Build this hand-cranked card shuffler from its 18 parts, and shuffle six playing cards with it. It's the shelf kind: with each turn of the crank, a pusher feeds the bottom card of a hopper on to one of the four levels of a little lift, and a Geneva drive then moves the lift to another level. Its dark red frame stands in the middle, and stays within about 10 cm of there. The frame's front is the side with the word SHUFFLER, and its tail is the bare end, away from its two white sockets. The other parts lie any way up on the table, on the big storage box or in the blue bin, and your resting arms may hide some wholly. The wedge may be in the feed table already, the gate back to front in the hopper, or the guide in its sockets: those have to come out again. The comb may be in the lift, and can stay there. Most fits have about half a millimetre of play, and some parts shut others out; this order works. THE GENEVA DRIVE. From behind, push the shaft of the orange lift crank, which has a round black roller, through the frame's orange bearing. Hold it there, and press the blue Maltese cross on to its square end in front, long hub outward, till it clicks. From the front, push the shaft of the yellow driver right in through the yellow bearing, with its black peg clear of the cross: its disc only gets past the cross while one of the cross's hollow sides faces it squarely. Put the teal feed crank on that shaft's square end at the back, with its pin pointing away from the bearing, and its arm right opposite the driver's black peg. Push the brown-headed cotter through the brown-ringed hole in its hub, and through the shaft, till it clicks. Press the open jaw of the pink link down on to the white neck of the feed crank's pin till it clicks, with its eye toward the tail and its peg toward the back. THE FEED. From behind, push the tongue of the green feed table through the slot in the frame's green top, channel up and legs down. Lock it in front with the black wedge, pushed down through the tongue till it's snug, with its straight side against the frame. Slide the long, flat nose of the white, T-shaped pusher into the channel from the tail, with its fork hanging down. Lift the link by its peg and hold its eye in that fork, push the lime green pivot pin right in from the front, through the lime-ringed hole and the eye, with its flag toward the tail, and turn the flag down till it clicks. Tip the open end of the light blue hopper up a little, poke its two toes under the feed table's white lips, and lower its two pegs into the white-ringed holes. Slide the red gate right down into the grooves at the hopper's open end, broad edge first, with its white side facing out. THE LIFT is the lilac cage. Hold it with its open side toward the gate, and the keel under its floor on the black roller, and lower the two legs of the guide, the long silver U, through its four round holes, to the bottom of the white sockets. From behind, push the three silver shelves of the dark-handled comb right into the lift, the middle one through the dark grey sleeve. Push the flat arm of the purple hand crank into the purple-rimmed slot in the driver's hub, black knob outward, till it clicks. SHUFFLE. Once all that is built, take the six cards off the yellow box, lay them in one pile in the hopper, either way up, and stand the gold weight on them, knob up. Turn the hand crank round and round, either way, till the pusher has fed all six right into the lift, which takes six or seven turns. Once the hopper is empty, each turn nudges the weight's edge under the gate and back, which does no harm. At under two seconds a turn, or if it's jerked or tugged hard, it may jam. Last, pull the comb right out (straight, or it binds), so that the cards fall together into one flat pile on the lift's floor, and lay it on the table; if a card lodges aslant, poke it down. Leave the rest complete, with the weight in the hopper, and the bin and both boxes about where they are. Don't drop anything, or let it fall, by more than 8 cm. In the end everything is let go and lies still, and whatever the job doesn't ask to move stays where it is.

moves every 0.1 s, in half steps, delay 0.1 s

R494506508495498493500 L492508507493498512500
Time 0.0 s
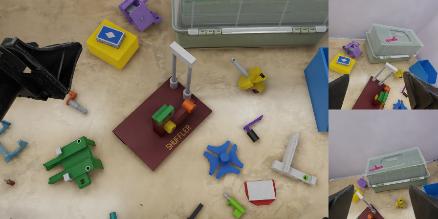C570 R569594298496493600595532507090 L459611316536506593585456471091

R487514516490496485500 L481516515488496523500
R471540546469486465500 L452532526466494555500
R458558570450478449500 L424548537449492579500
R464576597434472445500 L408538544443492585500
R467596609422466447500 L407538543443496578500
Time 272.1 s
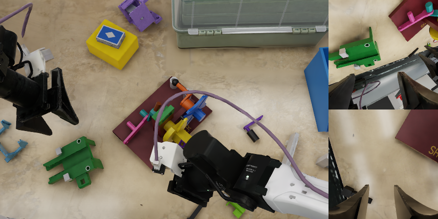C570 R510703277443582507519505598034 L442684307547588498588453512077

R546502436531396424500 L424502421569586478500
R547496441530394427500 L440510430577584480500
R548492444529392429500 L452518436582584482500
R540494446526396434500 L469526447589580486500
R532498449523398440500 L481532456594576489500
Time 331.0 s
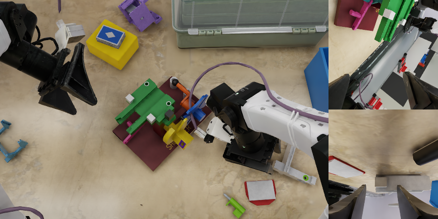C570 R563708293532594486541500591051 L459673316574564480564424492090

R515526490
R514522491
R511518492
R510514494
R511514492
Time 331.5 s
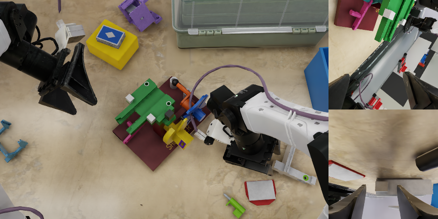C570 R564709293532594485541500591051 L459673316574564480564424492090

R511514492
R510510494
R507506499
R503502504
hold
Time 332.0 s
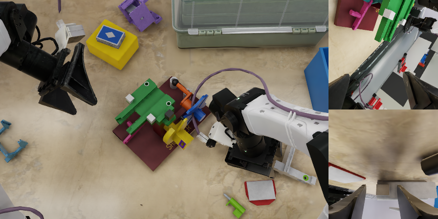C570 R565711292532593485541501591051 L459673316574564480564424492090

hold
hold
hold
R501498498500500500460
R501498498500500500460
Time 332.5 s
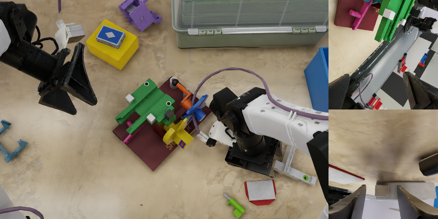C570 R565711292532594485541501591046 L459673316574564480564424492090

R501498498500500500460
R500498500500500500481
R500498500500500500481
R500498500500500500481
R500476500
R499454502
R501456503
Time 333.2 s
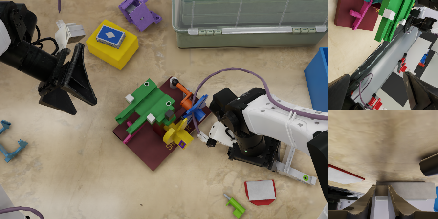C570 R565711291532593484541501591020 L459673316574564480564424492090

R499460506
R497472510
R495478509
R495480509
R494482511
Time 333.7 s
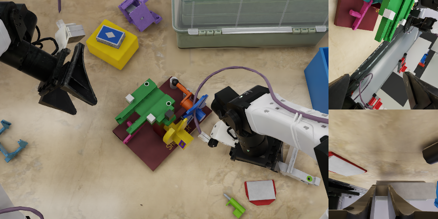C570 R566708291532593483541502591020 L459673316574564480564424492090

R494484511
R496488507
R499494502
hold
hold
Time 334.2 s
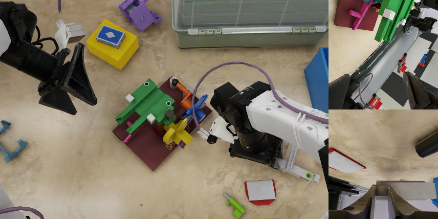C570 R565706292532594484541501591020 L459673316574564480564424492090

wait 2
R506486489495500497490
R510470478489502494490
R505436478488502496490
R500408484492502498490
R478378507511500508490
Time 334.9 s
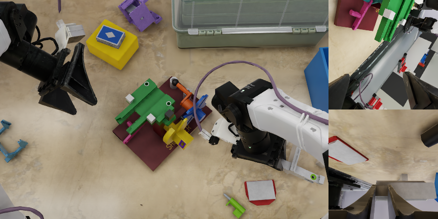C570 R566701291533593482541503591020 L459673316574564480564424492090

R464360524526498516490
R454350535540494523490
R447348540548492528490
R447350535552490530490
R448348534556490530490
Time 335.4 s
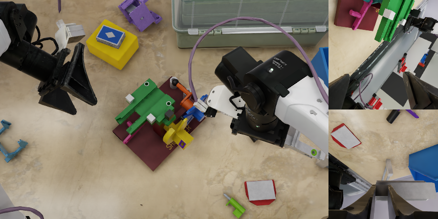C570 R557672299517598506538487591020 L459673316574564480564424492090

R448346529560488532490
R446342525563488536490
R445338518565488539490
R441334516568488543490
R435332511566488546490
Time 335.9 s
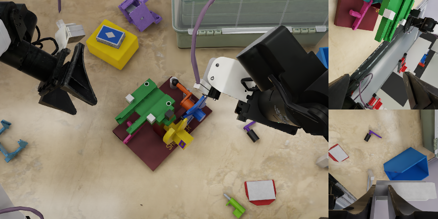C570 R549640301492590543535462586020 L459673316574564480564424492090

R430330508566488551490
R412332508565488557490
R397334506562486562490
R367360506549488565490
R346380509538488565490
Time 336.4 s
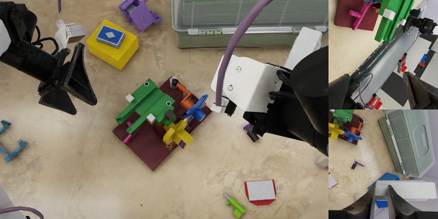C570 R538612297462564567535443575020 L459673316574564480564424492090

R320426511523492560490
R299464511510494553490
R294504508500498547490
R296532505493500544490
R306558499488504539490
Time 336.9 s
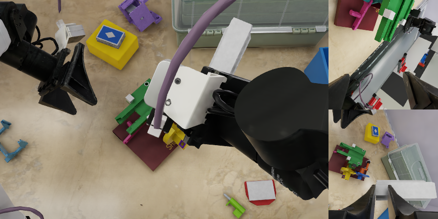C570 R511606294443549566539446574020 L459673316574564480564424492090

R312568495486506540490
R321582491483510541490
R328592490480512542490
R338602489478516545490
R343610489476518546490
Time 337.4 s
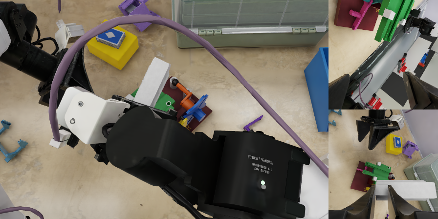C570 R484626291440552561544458579020 L459673316574564480564424492090

R355616491474520549490
R363618493473522551490
R380618495472524553490
R391614496472526553490
R409606497475524550490
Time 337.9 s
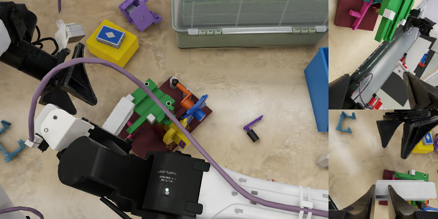C570 R467653290441555559558477579020 L459673316574564480564424492090

R423596500477522547490
R442572503486516540490
R453548507490512536490
R464530512496508529490
R472526514498506526490
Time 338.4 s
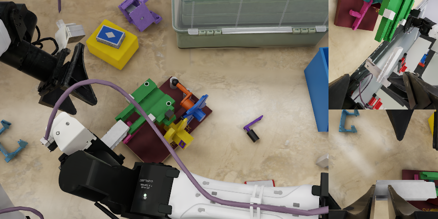C570 R462671290441555559567493574020 L459673316574564480564424492090

R476526512499504520490
R480526512498504517490
R478516511499504515490
R476510507499502515490
R474510506499502515490
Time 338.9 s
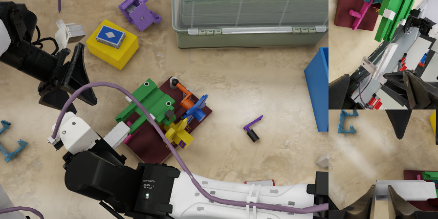C570 R462674291440553560568495573020 L459673316574564480564424492090

R474510506499502515490
R476510507499502515490
R477510506499502515490
R478510507500502513490
R480504503501502512490
R482490504502500513490
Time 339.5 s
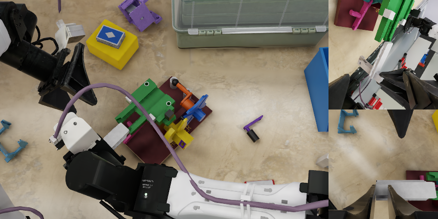C570 R461677291440553559569497573020 L459673316574564480564424492090

R486482501503500511490
R490484502502500508490
R496488500
R500494500
R503496499
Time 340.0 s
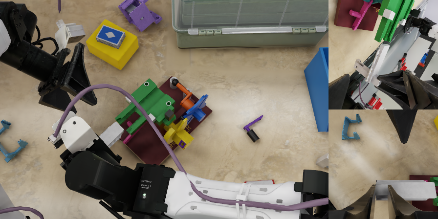C570 R458676291437549560569500572020 L459673316574564480564424492090

R503498499
R503498499
R503498499
hold
R503498499
R503498499
hold
hold
R504498502
R504498502
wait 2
R502500501
R504500505
R506502506
R510502510499502502490
R512502511
R511498513
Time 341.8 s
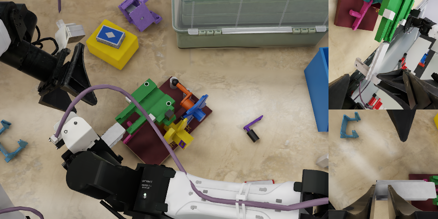C570 R459677292438551560569499572020 L459673316574564480564424492090

R506492510
R504492509
R500494509
R499494506
R497496505
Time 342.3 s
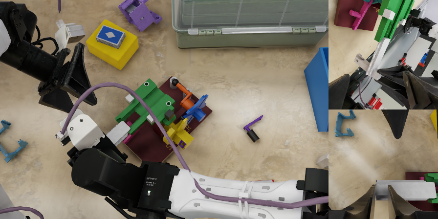C570 R461678293439551561570499571020 L459673316574564480564424492090

R497496505
R497498505
R497498505
R497498505
R497498505
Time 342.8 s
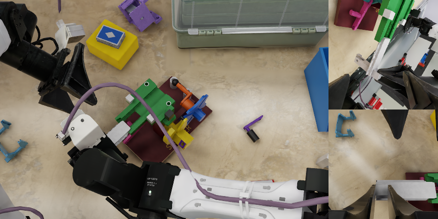C570 R461678293439550561570500571020 L459673316574564480564424492090

R497498505
R497498505
R497498505
hold
R497500496
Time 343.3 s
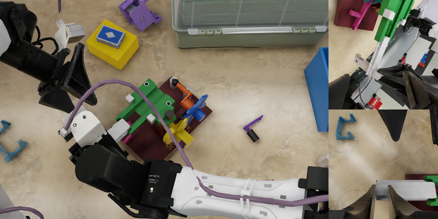C570 R461677295438549561570501571020 L459673316574564480564424492090

R498502495
R498502495
R498502495
R500502496
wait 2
R502500501
hold
R504498502
R505500503
R507500504
R508500502
R511500506
R515500510501500498490
R517500516
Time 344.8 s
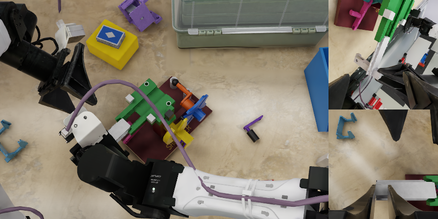C570 R462677294437549560569501572020 L459673316574564480564424492090

R517500518
R517500518
R517500518
R517500516
R517500516
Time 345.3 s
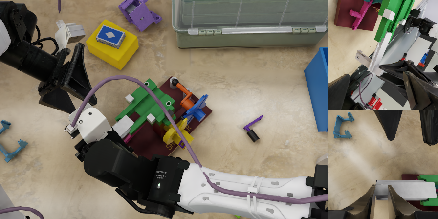C570 R464677296436549560569501572020 L459673316574564480564424492090

R515500515
R513500514
R510500510
R510500510
R509498509
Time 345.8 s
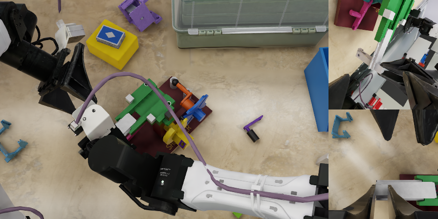C570 R465677297436549560569501573020 L459673316574564480564424492090

R507498508
R507498508
R505498503
R504500502
hold
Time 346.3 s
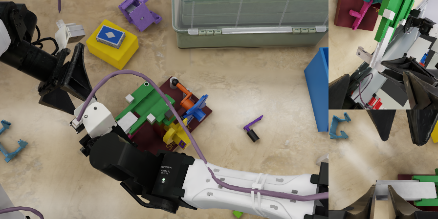C570 R466677298437549560569501572020 L459673316574564480564424492090

hold
hold
R500498500500500500514
R500500500500500500505
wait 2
R504500505
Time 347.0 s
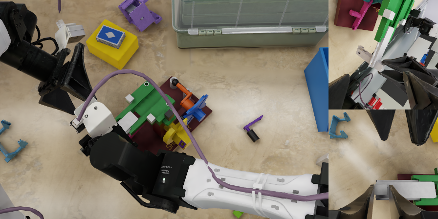C570 R466677298437549560569501572025 L459673316574564480564424492090

R507500508
R509502509
R510502510
R510504510
R510504510
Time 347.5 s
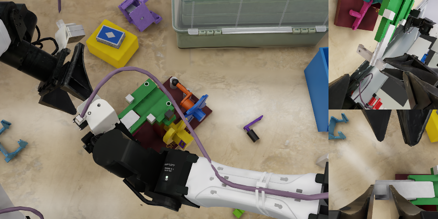C570 R467677300437549561570501571025 L459673316574564480564424492090

R510504512
R510504512
R509504509
R509504509
R508502511
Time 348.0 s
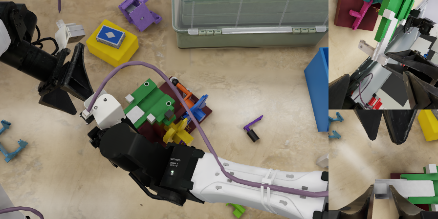C570 R470677302438550561571501571025 L459673316574564480564424492090

R506502510
R505500512
R505498512
R502496508
R502496510
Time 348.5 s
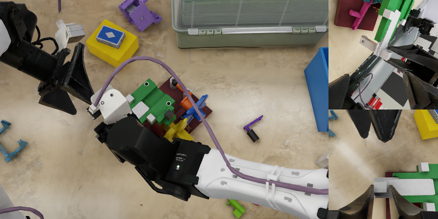C570 R473678305439551561571500571025 L459673316574564480564424492090

R502496510501496503500
R502496510501496503500
R503498511503496504500
R504498509503494504500
R501498507503494504500
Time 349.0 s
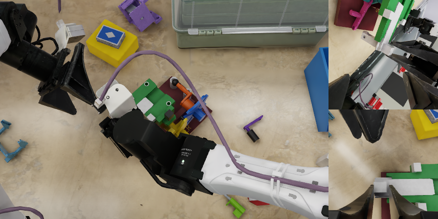C570 R475678307439551561571500571025 L459673316574564480564424492090

R497494505502494505500
R493494505502496505500
R492494502502496505500
R490494502502496505500
R490494502502496505500
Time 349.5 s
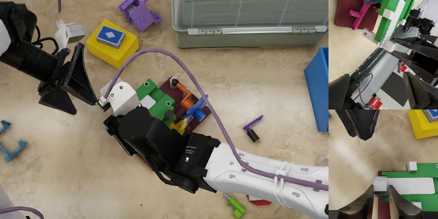C570 R477678308439551561571500571025 L459673316574564480564424492090

R490494502502496505500
R490494502502496505500
R491494500
R492496498
R494498499
hold
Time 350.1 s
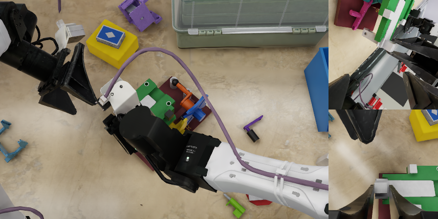C570 R476677308438549561570500572025 L459673316574564480564424492090

hold
hold
hold
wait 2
R500502500498500499520
R500500500500500500520
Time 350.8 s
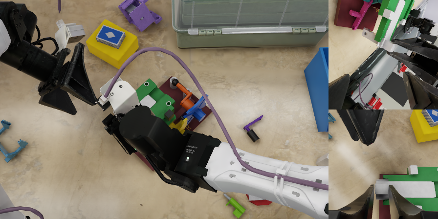C570 R476677308437549560569501572027 L459673316574564480564424492090

R501498498500500500514
R504498497
R518482483497500496500
R532468470497500494500
R555454452494500490500
R570450440492500489500
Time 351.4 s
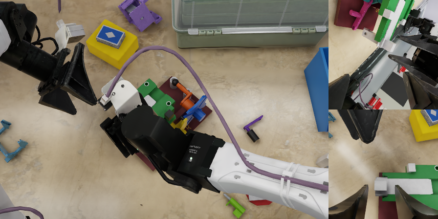C570 R478674307437549560569501572044 L459673316574564480564424492090

R600478419484500480500
R629512403475498471500
R649552398469500465500
R657572398465500463500
R651590399463500462500
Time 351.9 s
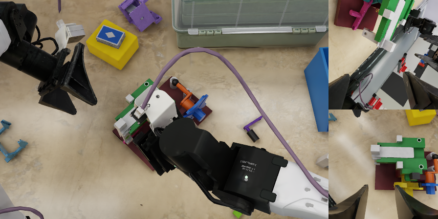C570 R497666294440556556568500573044 L459673316574564480564424492090

R646598401463500462500
R639606404462500464500
R638610406464500465500
R629614410465502468500
R624618416467502469500
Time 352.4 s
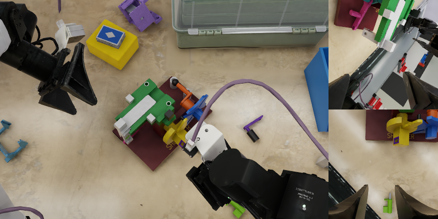C570 R523680279450574545568501574044 L459673316574564480564424492090

R605620431471504473500
R587618442475504475500
R560594460481504481500
R540568472485504485500
R520536484491504491500
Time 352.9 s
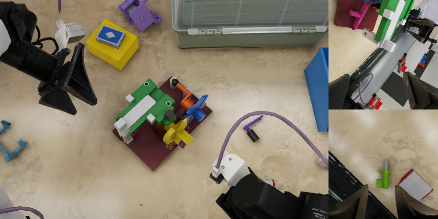C570 R540700268460585535567501574044 L459673316574564480564424492090

R509518491493506496500
R503508495496506498500
R505508496496506498500
R505508496495504497500
R506508497496504495500
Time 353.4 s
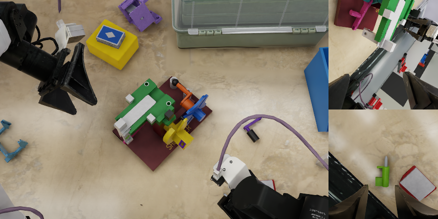C570 R541703267461586534568502573044 L459673316574564480564424492090

R506508497496504495500
R505508496
R505504498
R505504498
R505504498
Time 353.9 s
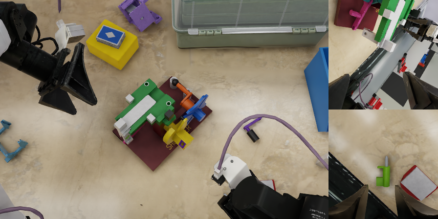C570 R541703267461586533569503572044 L459673316574564480564424492090

R504504497
R505504498
R505502498
R503502499
R503500499
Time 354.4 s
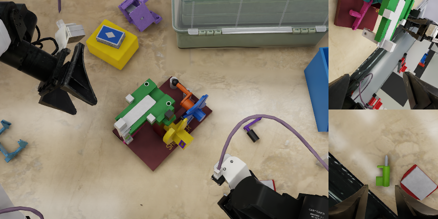C570 R541703267462586533569503572044 L459673316574564480564424492090

hold
R500506500
R496510503502502501500
R496522503
R494524508504504505500
R488520510505502507500
R484512512505502507500
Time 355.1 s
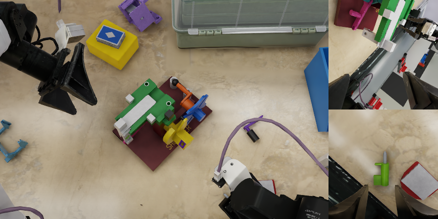C570 R543707266465588532570502572044 L459673316574564480564424492090

R483508511505502507500
R485510510505502507500
R488508510506502506500
R488506510504502505494
R488504510504502505494
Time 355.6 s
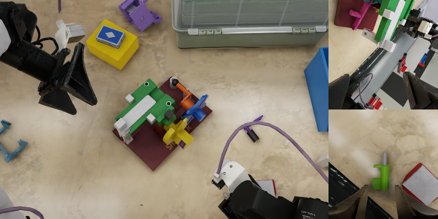C570 R543711266465588532570502572044 L459673316574564480564424492090

R488502510504502505500
R489500508504502505500
R488496510505502507500
R488494510505502507500
R489496508506502506500
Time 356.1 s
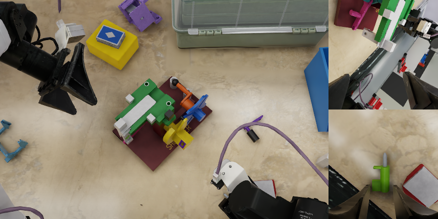C570 R543712266465588532570502572039 L459673316574564480564424492090

R491496509504502505500
R492496507
R493496505
R496498503
hold
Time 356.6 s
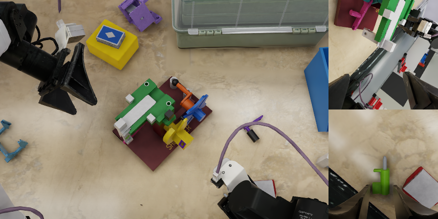C570 R542712267464587534570502571039 L459673316574564480564424492090

hold
hold
hold
R501500498500498500461
R501500498500498500461
R501500498500498500474
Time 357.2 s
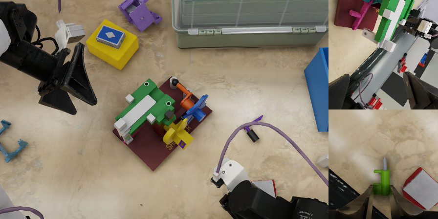C570 R542712267464587534571502571027 L459673316574564480564424492090

R501502498499498497474
R501500498499498497474
R500480500
R499456502500500500490
R500458500
R496462503
R495474504
R496480503
